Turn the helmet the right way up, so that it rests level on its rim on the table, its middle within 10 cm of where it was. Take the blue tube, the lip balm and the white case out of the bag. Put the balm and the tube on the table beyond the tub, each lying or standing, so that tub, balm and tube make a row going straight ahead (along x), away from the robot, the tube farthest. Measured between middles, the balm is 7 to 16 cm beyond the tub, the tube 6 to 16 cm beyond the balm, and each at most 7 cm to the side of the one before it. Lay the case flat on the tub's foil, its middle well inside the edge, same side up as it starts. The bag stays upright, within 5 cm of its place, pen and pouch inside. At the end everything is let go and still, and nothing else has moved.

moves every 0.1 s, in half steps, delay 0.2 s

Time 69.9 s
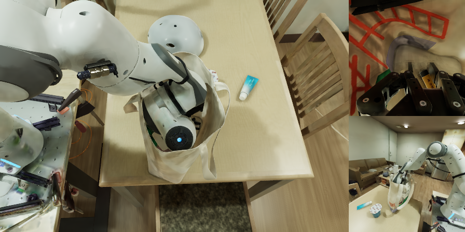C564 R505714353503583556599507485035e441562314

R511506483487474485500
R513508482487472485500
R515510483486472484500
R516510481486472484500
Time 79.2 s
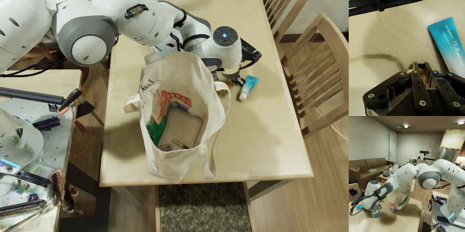C564 R559716398528594519565496424015e445598354

R492500489
R491500491
R490500493
R491500496
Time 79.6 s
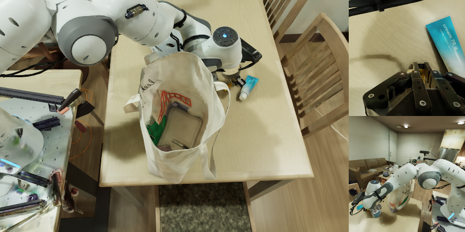C564 R559716397528594519564496423015e445598354

R492500498
R494500499
R495500502
R495500502
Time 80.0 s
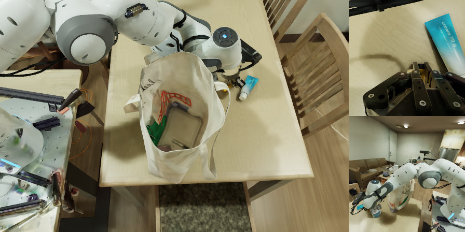C564 R558716396528594518564496423015e445597354

R496500503
R496500503
R496500503
R498498504
R498498504
R498500504
R498498504
R498498504501500503514
R498498504501500503511
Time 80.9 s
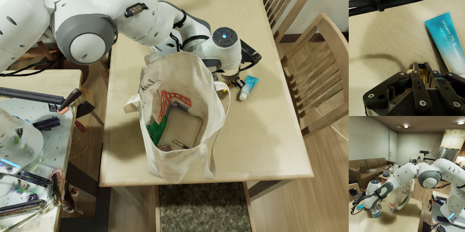C564 R558716396528594518564496423015e445597354

R498498504501500503511
R504494504
R506492505
R506492505
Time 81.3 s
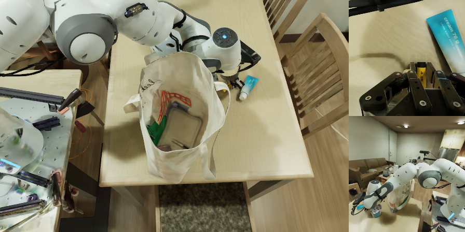C564 R557717396526595518564497423026e445597354

R506494505
R506494505
R507494504
R507494504
R507494504
R504474500
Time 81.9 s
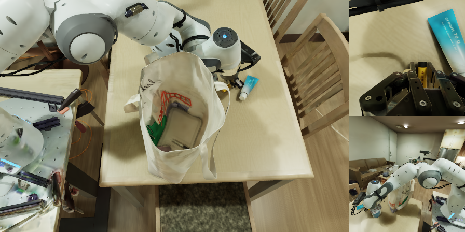C564 R557717396526595518564497423026e445596354

R502456496
R498418499501494503500
R493388501500490509500
R489356504501480516500
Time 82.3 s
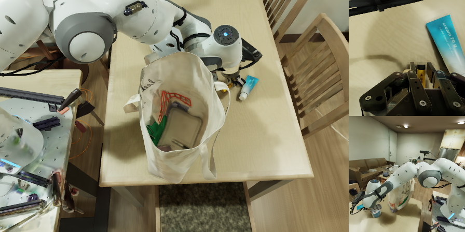C564 R558713397527594519564497423026e445593353

R487336504501470521500
R480328495503462521500
R477326488505458521500
R464336473510458516500
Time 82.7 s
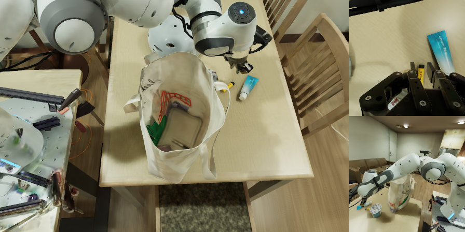C564 R557690401515596523572506431026e443583350

R454346462513458515500
R440356450513460511500
R428360442513462509500
R413368437511464505500
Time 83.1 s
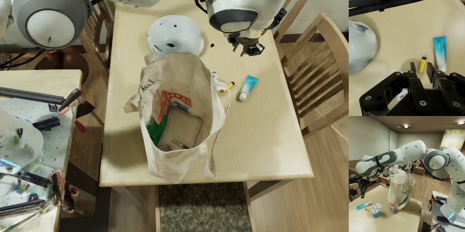C564 R553664397501595531583516447026e440570343

R402372433511464505500
R389378427507466504500
R383384421504468504500
R376396413501470503500
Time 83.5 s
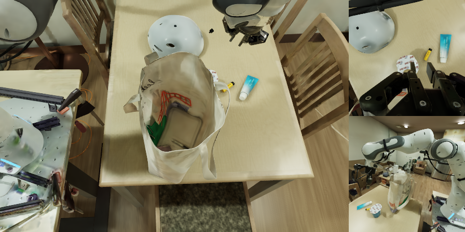C564 R543642388492594534590521463026e433556335

R370406406497472501500
R364426396491472500500
R358440391487474498500
R352462384483474498500
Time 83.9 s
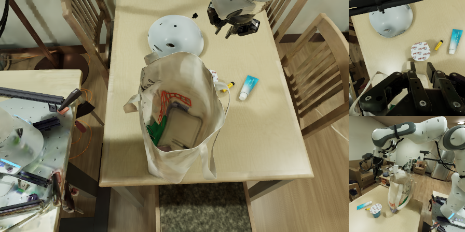C564 R527625376485593533594523476026e420543329

R347478381479476496500
R345496380477478497500
R343508379475478496500
R350516385475480496500
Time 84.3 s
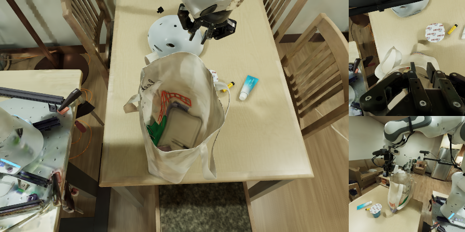C564 R507619360481596521596522485026e404533323

R354522389475480496500
R382522410479484496500
R407520427485486495500
R445516453492490494500
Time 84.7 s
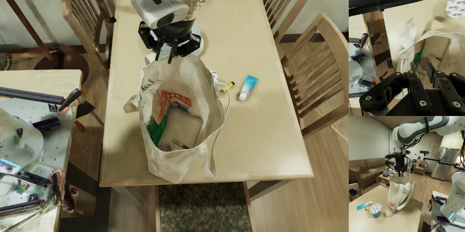C564 R486620345479598506597522491026e387527319

R474512471496494494500
R496508482499496493500
R508508488499496493500
R512508490499496493500
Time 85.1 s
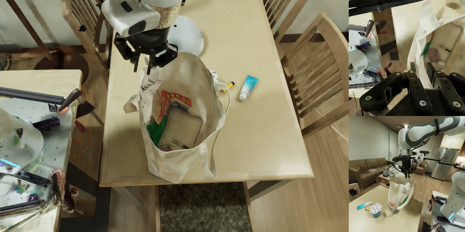C564 R478621341478597501597522492026e379526316

R513508491499496493500
R511506492501498494500
R507502495
R504500496
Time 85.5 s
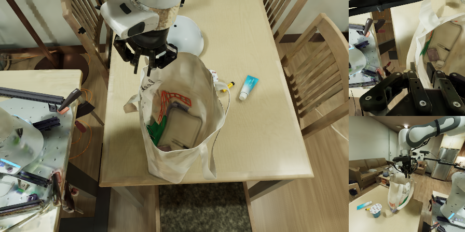C564 R479622340480598501598520493026e379526316

hold
hold
hold
hold
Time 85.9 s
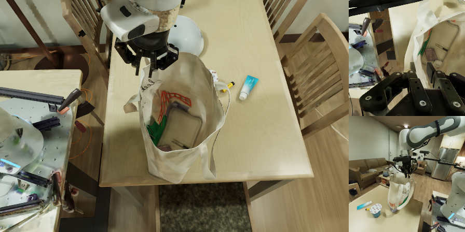C564 R479622339481598501598519494026e378526316

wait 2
R496522500
R491544500500498500500
R488562501
R487572500
R486572502
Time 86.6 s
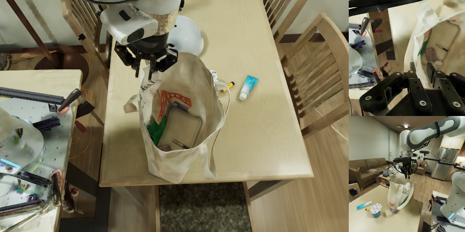C564 R479626339481598501598519494026e378526316

R487570503
R491550504499500502489
R497530505499500502489
R504512506500500500492
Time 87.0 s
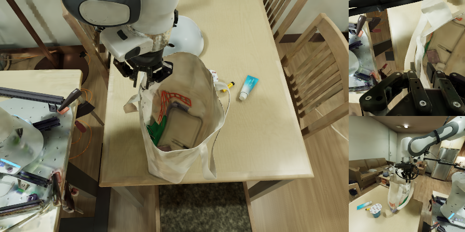C564 R476636338482598501598518494023e378526316

R505504507
R505504507
R504504506
R504504506
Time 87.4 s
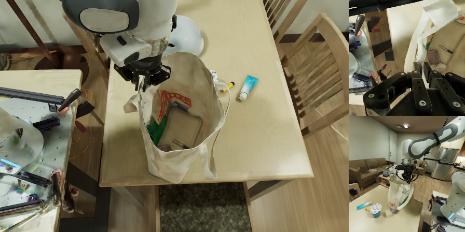C564 R476637338482598501598518494015e379526316

R504502506
R503502504
R503500504
R504498502500500500490
R504496502500500500490
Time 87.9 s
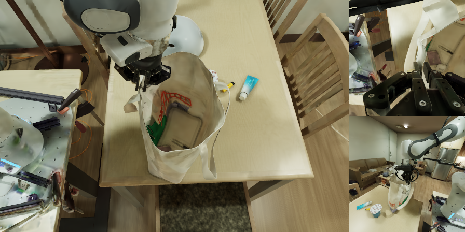C564 R476638339482598501598518495015e379526316

R504496502500500500493
hold
hold
hold
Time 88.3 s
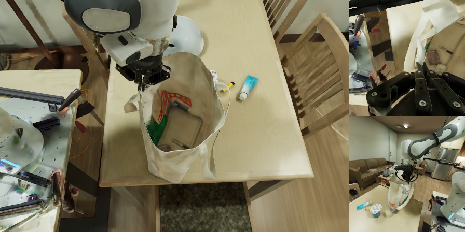C564 R476638339482598501598518495005e379526316

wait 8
R495500493501494503495
R493500487501486503514
R490500479501480503500
R491500473500474500500
R490500466500472500494
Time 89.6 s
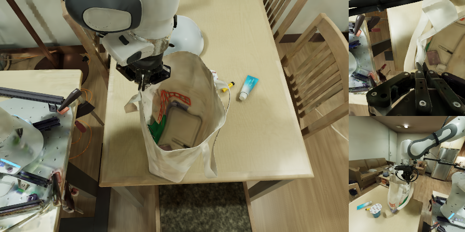C564 R476638339481598501598519498011e380526316

R490500462498472499486
R489500459498472499487
R487500458498472499500
R485500468500478500500
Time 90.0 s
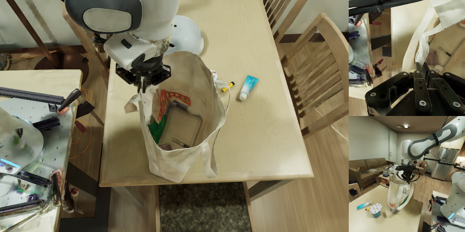C564 R476638336481598498598519511005e380526316

R484500474500486500500
R484498479500492500500
R483498480500494500495
R485498481498494499514
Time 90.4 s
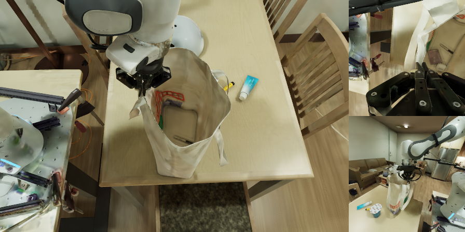C564 R476638334481598497597519518005e379526316

R484500483
R486500488
R492500494500500500492
R498498499501500498485
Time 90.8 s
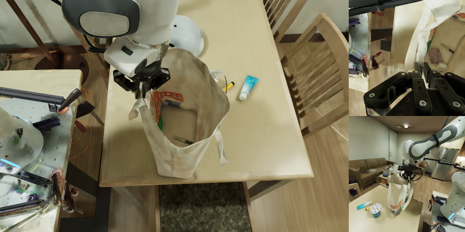C564 R475638332481598496596519520019e378526315

R502498501501500498489
R504500502
R505502503
R505502503
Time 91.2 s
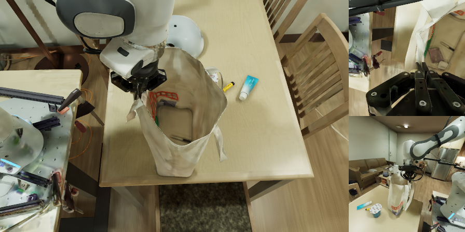C564 R474638332481598496596519520005e377526315

R505502503
R505502503
R505502503
R505502503
R505502503
R504502502500502500525
R504502502500502500525
R505484503500502500522
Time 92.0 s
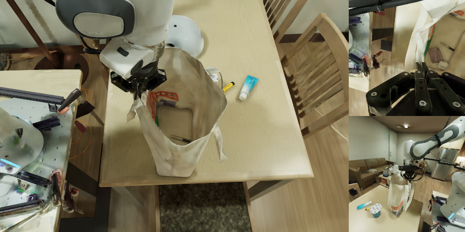C564 R474638332482598496596519520008e377526315

R505466503500502500513
R514436503501500498505
R516410504
R522404500501488485500
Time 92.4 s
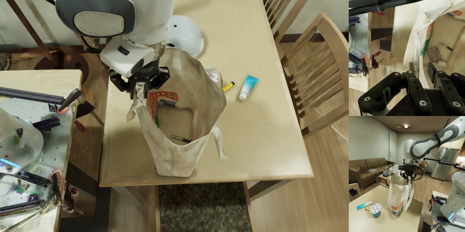C564 R476635332483599496596517520030e376526315

R529408496502478470500
R531424491500466455500
R534440490499458444500
R530456490495454439500
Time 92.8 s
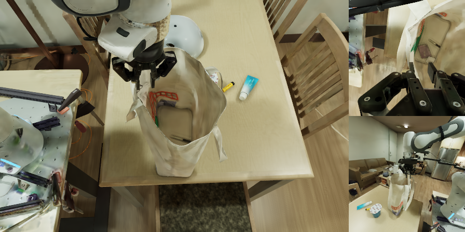C564 R483622332496600497596504528030e370526313

R523466489491454437500
R521474488484454438500
R523476489479454438500
R524478487471454441505
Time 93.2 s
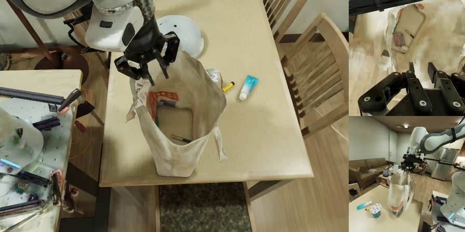C564 R491615331530595496584476549030e358528310

R526480488466456443505
R528478489458456450500
R530478490453458454500
R532476489445460462508
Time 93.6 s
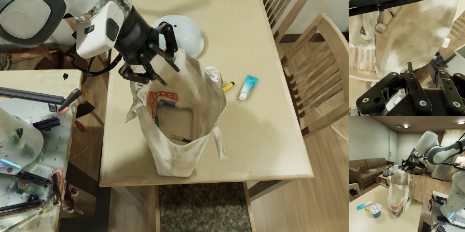C564 R498612329559580493560462570036e350530312

R535476488439464465508
R538478487434470476506
R539482488430474483500
R543480486428478491500
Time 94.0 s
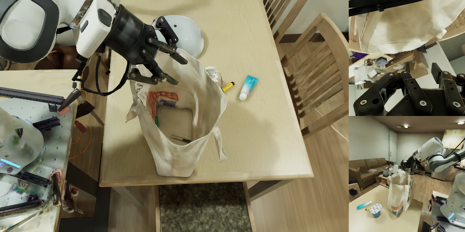C564 R503608328576564486536477590044e351530325

R547470483426480492500
R547466481425482494500
R548466479422484495500
R548468475421486496500e544548618
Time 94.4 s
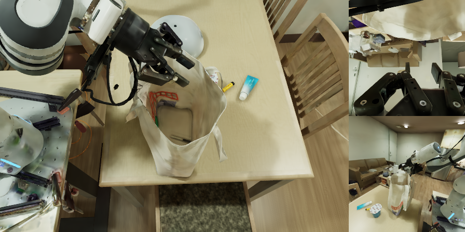C564 R508607326580554474524511597044e356533343

R548468475420486498500e544550605
R546468476429490498500
R545466478436492497500
R538468486453496496500
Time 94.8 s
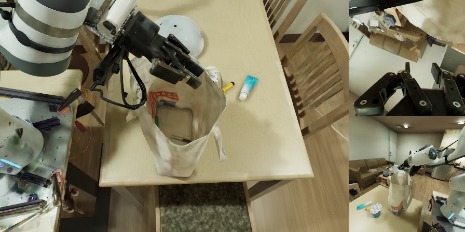C564 R513606323582544463514547587044e362538357

R530470493464496496500
R524472496479498494500
R519474498485500495500
R515474501492502494500
